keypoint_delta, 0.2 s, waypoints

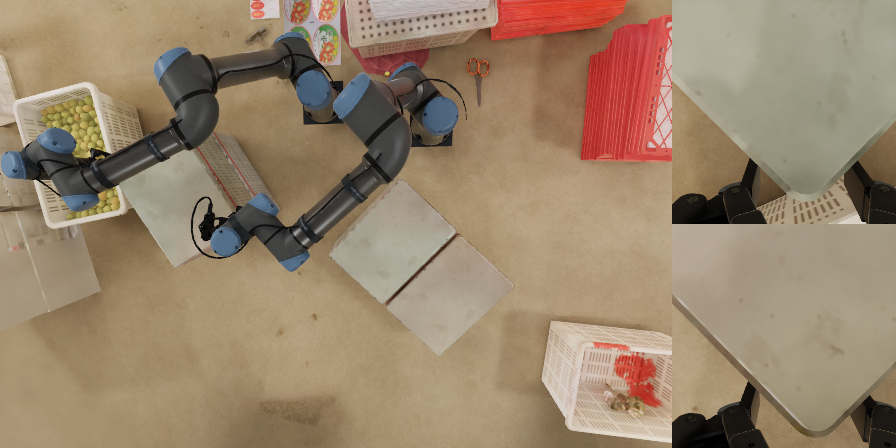R -455 1171 -153, -24 97 4, 20 1 98, 60. L -895 1172 21, 24 97 -4, -21 1 -98, 59. Camera 1617, -11 99 -13, 99 11 0

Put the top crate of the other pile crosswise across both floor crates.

R500500503500500507499499496 L500500499501499505499499496
